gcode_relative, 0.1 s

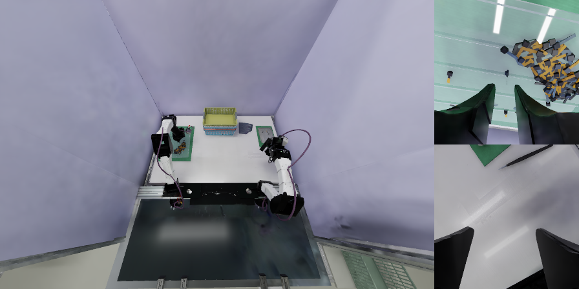R 239 -364 171, 57 -30 -77, -59 -79 -13, 85. L 437 349 50, 6 -23 -97, -97 -24 0, 25. Camera -169 17 954, 52 -1 -85, -1 -100 1

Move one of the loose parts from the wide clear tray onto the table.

T2 G91 G1 X0.6 Y-0.8 Z-3.4 A0.0 B-0.2 C0.0 S24.7
